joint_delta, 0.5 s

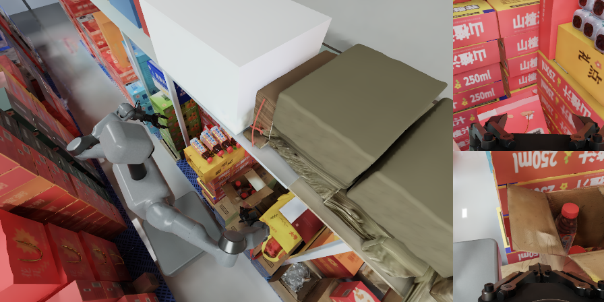R joints 51 28 -135 83 65 28 -45, 422 -288 400, 10 71 -70, 99 -14 0, 0. L joints 133 -49 -113 -123 -52 35 49, 296 451 643, 76 -31 -57, -37 -93 1, 89. Camera 97 -615 1795, 30 46 -84, 83 -56 0

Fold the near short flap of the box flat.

R440496522494475520535500
